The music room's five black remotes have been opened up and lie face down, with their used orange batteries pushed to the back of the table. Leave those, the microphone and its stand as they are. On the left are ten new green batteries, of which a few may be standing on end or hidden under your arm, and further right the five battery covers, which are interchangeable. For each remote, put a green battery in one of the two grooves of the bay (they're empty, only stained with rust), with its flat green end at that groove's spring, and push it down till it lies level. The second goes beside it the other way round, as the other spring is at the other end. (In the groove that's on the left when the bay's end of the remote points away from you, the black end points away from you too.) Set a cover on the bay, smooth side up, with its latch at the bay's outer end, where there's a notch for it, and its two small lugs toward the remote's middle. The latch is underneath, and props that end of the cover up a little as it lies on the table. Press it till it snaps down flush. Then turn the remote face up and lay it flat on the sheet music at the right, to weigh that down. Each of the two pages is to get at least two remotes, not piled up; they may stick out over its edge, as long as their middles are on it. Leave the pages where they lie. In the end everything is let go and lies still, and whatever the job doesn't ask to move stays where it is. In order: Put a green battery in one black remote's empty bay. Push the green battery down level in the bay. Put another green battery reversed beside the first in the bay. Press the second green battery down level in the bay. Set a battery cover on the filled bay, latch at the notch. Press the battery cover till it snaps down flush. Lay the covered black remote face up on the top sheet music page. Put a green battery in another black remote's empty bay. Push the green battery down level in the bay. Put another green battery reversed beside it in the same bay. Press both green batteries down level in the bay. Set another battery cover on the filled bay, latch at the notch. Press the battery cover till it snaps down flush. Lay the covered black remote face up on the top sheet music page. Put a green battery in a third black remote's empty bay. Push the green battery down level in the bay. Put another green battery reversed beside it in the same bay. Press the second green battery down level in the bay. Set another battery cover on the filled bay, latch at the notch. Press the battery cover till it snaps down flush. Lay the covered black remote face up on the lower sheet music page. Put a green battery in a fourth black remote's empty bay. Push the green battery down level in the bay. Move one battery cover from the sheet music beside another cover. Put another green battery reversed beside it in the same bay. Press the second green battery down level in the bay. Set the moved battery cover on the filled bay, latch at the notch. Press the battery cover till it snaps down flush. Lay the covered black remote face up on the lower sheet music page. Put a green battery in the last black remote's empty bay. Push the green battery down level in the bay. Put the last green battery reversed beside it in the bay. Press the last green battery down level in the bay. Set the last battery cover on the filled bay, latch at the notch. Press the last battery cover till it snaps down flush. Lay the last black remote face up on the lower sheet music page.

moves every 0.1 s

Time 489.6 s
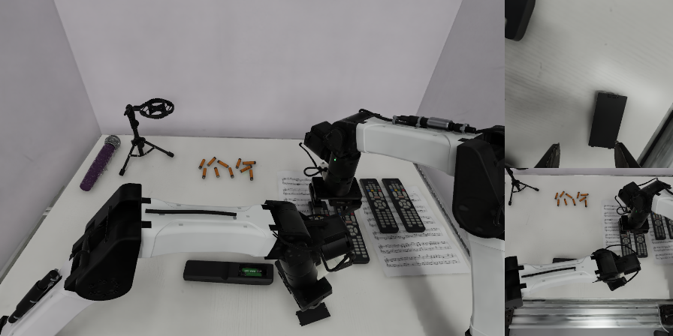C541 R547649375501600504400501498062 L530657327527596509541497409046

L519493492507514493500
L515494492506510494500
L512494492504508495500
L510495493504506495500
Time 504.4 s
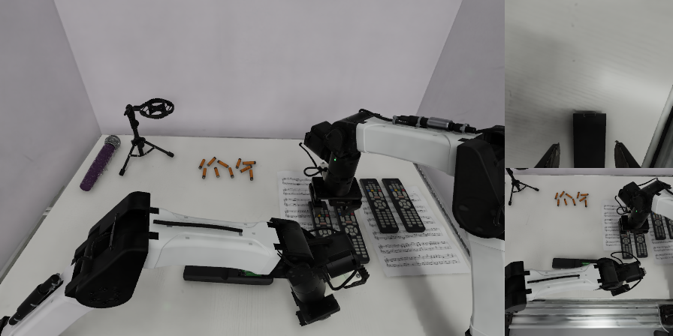C541 R547649375501600504400501498062 L535661324533594511528501404046

L501498499
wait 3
L501502500
L502503500500501500500
L502509500
L502513500
L502515500500501501500
L502518500
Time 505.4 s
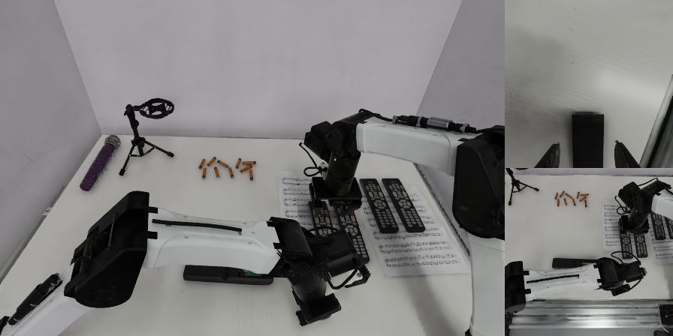C541 R547649375501600504400501498062 L535660323534593510528500404046

L501521500499501503500
L501524500499501503500
L501527500499501503500
L500528500500501504500
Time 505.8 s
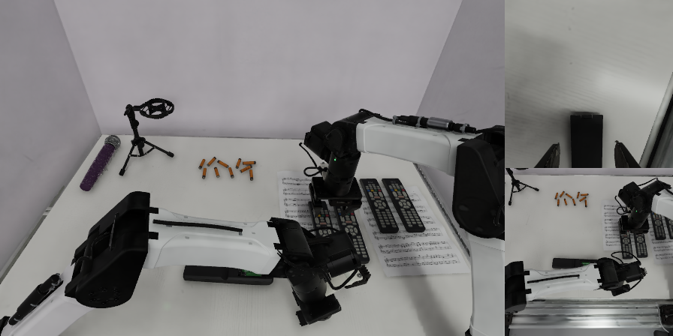C541 R547649375501600504400501498062 L535661323534594510528500404046

L500528500500501504500
L501526500500501503500
L501523501
L501522501
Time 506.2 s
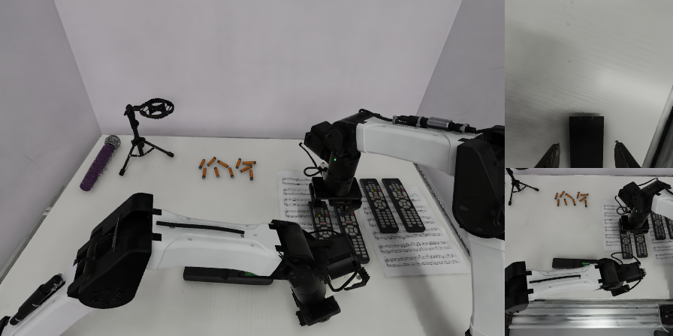C541 R547649375501600504400501498062 L535662323533594510528500404046

L501521500
L501522500
L500520500
L499514500
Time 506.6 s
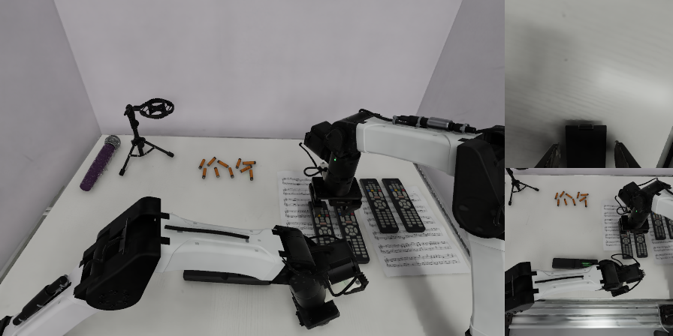C541 R547649375501600504400501498062 L535667323531594509528500404046

L500505500
L500501500
hold
L498501500
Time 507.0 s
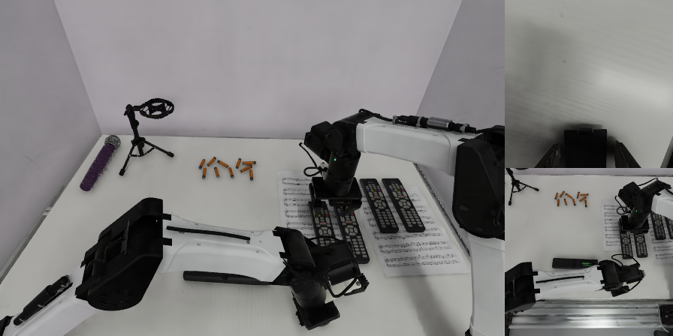C541 R547649375501600504400501498062 L536667323532594509527500404046

L498501501
L498501501
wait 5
L498501499500500501479
L499501500500500501479
L498501500500500501487
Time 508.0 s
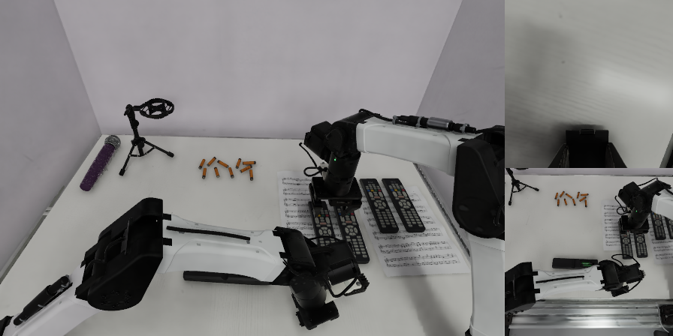C541 R547649375501600504400501498062 L536667323532594509527500404030

L498501500
L498501500
hold
L501489501500499499506
L504478501501500498500
L503455502501501496500
L501431503502502495500
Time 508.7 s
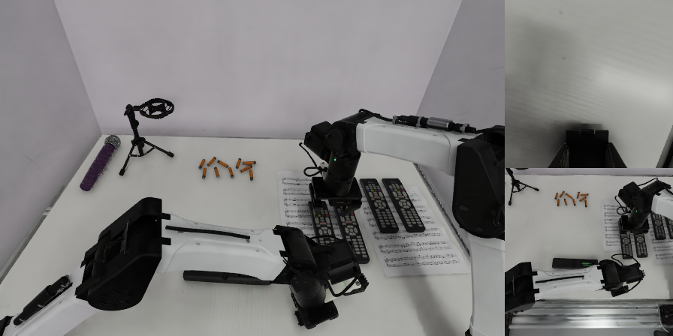C541 R547649375501600504400501498062 L535666323530595509526500404030

L491429511502506494500
L480430517503510493500
L473439522503512493500
L466457526503513495500
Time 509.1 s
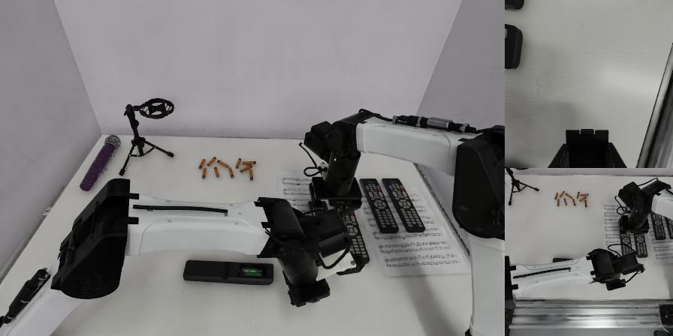C541 R547649375501600504400501498062 L529651328533594509520503402030

L465474525503516496500
L464485523502518496500
L478484516502515494500
L483480517502514491500
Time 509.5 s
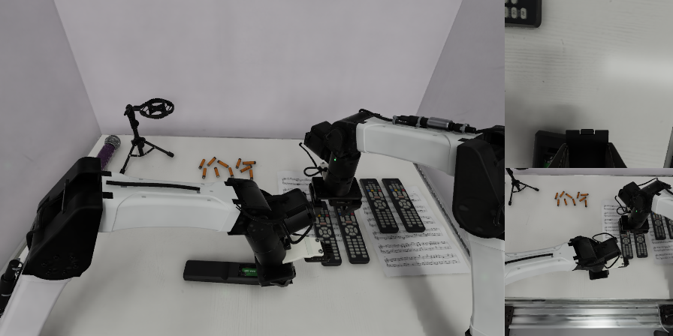C541 R547649375501600504400501498062 L516653336529595506508504400030

L487478517502514490500
L482482517501513491500
L483482518501512491500
L491482512501509491500
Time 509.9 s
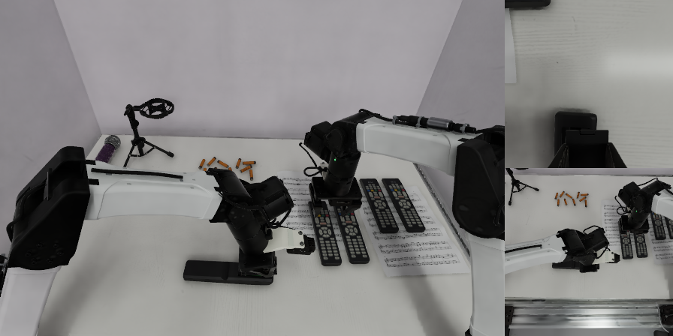C541 R547649375501600504400501498062 L508653341531595503498504400030

L497485506501507492500
L500487503500506492500
L499489503500504493500
L498489505500503493500
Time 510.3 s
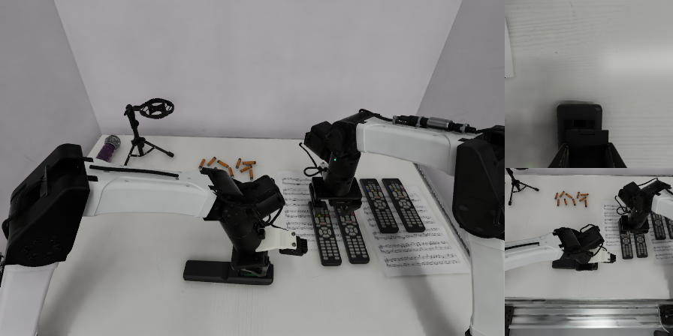C541 R547649375501600504400501498062 L505656342531595501494503400030

L500487506500502493500
L501485505500502493500
L502485504500502493500
L501487503500502493500
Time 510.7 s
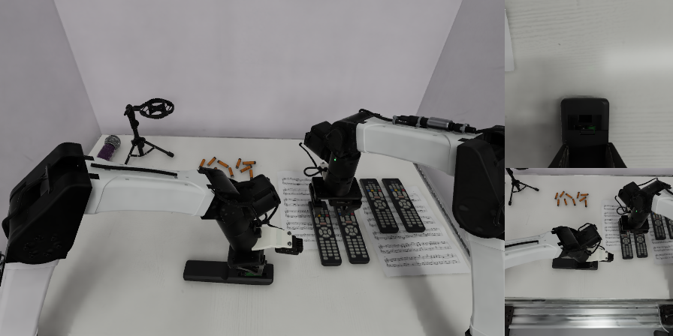C541 R547649375501600504400501498062 L503657344530595500493503400030

L501486502499500494500
L502485501499499494500
L504482501499499493500
L505482500499499493500
L504482500499499493500
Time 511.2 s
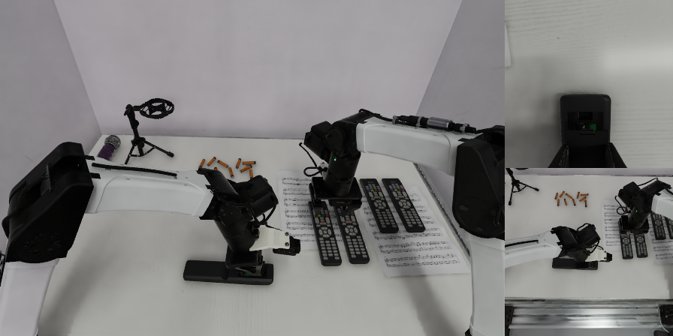C541 R547649375501600504400501498062 L502658344530595500493502400030

L505482501500499493500
L505482501500499493500
L505482501500499494500
L505487501500499495500
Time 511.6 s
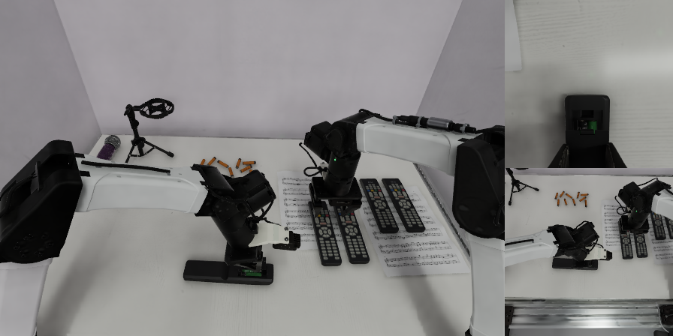C541 R547649375501600504400501498062 L503654345535594500493503400030

L502496500
hold
L499504500
L499503500
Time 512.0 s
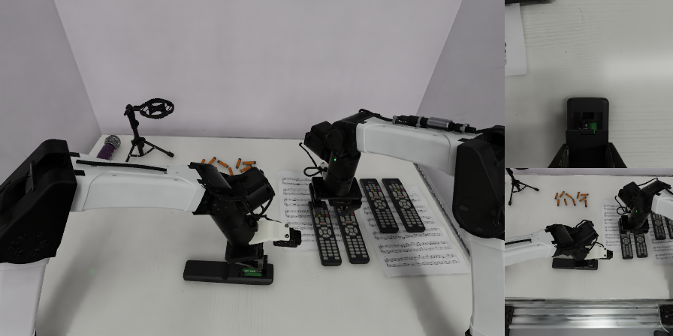C541 R547649375501600504400501498062 L504653345537593500494503400030

L499503500
L499503500
L499503500
L499503500
L499503500
L499503500
L499503500
L499505501501501502500
L498506502502502503500
L498511502501502503500
L498516502500501504500
L498518502500501504500
L498519502500501504500
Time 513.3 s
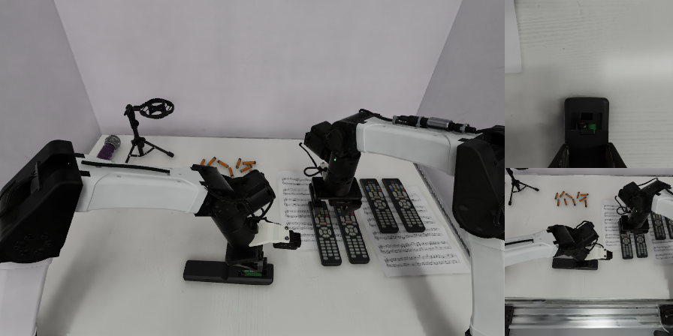C541 R547649375501600504400501498062 L503655344535594499494501400030

L499517502501501504500
L500516502501501503500
L499517502501501504500
L499515502501501503500
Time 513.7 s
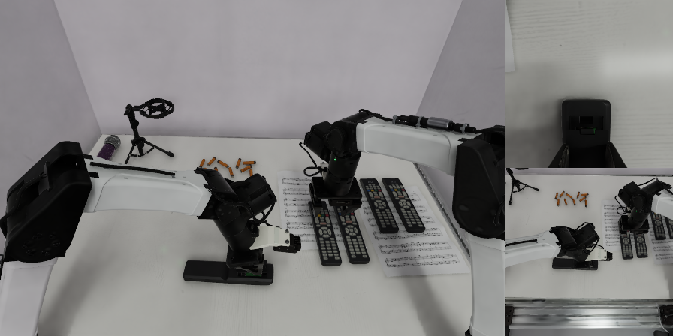C541 R547649375501600504400501498062 L503658344534594498494501400030

L499514502501501503500
L499511502501501503500
L499510502501501503500
L499509502501501503500
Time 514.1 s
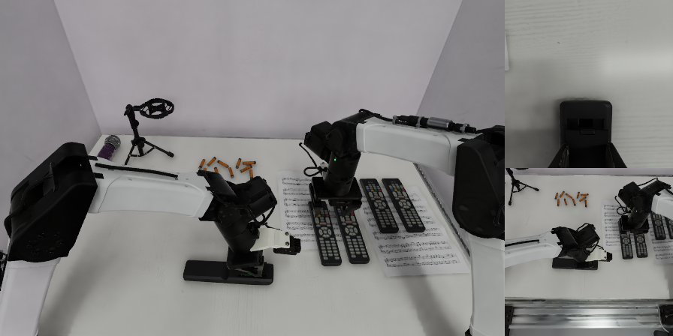C541 R547649375501600504400501498062 L503659344533594498494500400030

L499507502
L499506502
L499506502
L500505502
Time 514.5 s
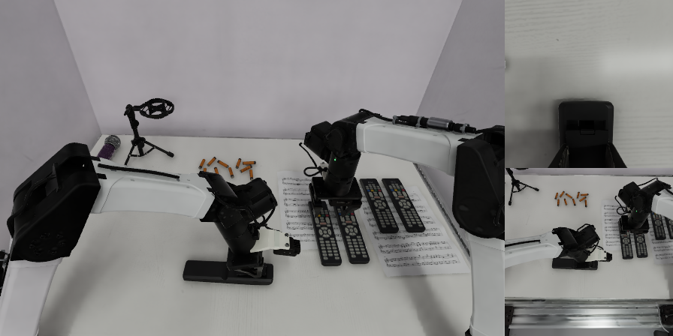C541 R547649375501600504400501498062 L503661345532595498494500400030

L500503502
hold
L501498501
L501497501
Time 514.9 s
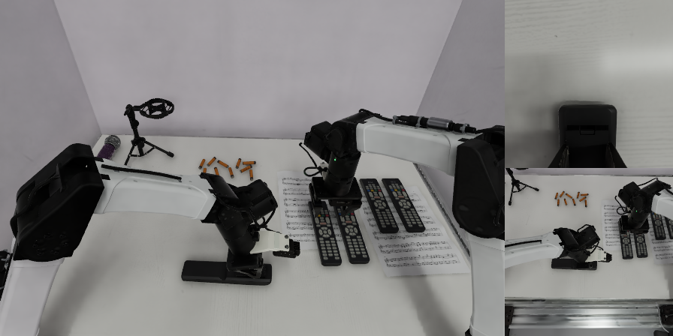C541 R547649375501600504400501498062 L503662345531595498493501400030

L501497501
L501497500
L501498500
L501498500
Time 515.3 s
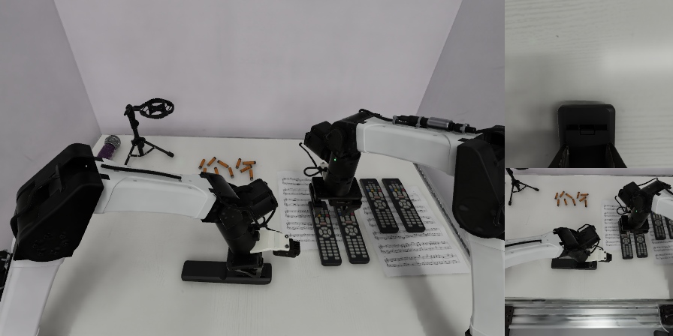C541 R547649375501600504400501498062 L503661345530595499493501400030

hold
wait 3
L503488501502500497514
L505477502503500494510
L505474502503500494507
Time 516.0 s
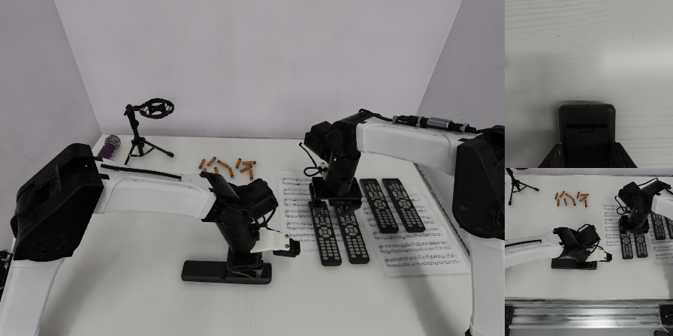C541 R547649375501600504400501498062 L503661345530595499493501400041

L505472502503500493500
L502473503503500494500
L498475503503500496500
L495478503502500497500
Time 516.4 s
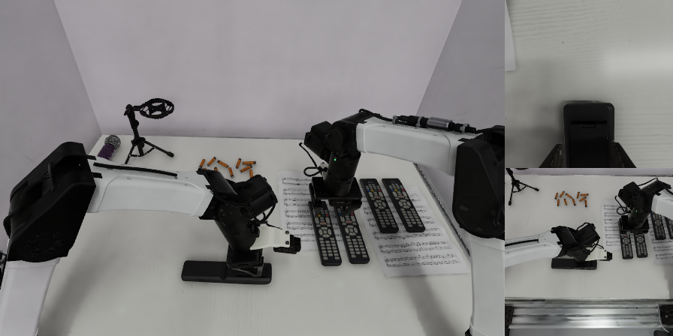C541 R547649375501600504400501498062 L503658345532595500493503400041

L492481503501499499500
L493482503
L495483503
L498482504502499497470
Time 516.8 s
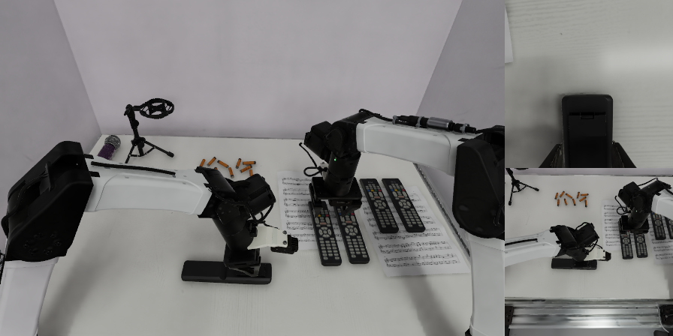C541 R547649375501600504400501498062 L501658345530595499493502400035

L500482504502499496470
L500481504502499496481
L500481504502499496500
L500484503502500496500
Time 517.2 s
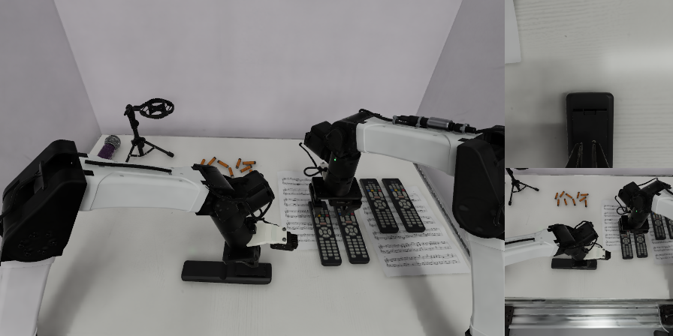C541 R547649375501600504400501498062 L501655346532595501493503400010

L500490502
L499507499499500501500
L497520497497500504500
L496526496496500505500
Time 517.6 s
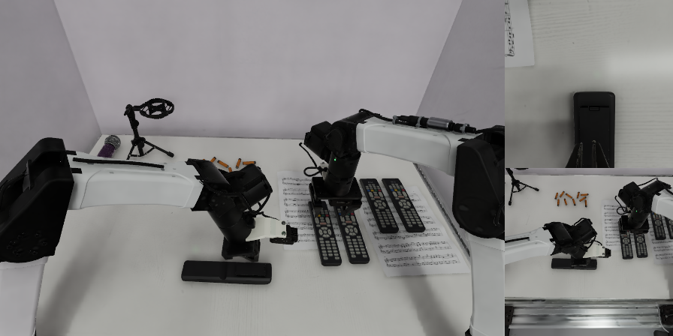C541 R547649375501600504400501498062 L502652347534594502494505400010

L496526496496500506500
L496530496496500506500
L495532496495500507500
L495531496495500507500
